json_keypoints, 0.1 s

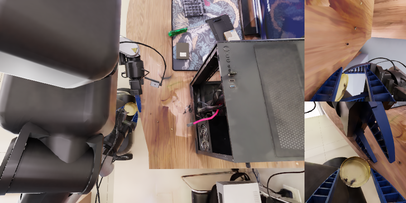R 63 -26 4, 30 76 -58, 93 -37 0, 68. L 116 -16 31, 9 -90 -43, 3 -43 90, 48. Camera 176 -172 812, 0 23 -97, 100 -2 0
{"right": {"points": [26.6, -117.3, 73.4, 22.3, -9.8, 4.3, 103.9, -42.7, 4.1]}, "left": {"points": [104.8, 91.2, 83.2, 116.6, -31.2, 61.8, 114.5, -1.6, 0.4]}}

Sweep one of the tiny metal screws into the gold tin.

{"right": {"points": [26.6, -117.3, 73.4, 27.0, -11.8, 4.3, 99.1, -40.8, 4.1]}, "left": {"points": [88.9, 88.2, 82.6, 100.6, -34.5, 61.8, 98.1, -4.4, -0.8]}}
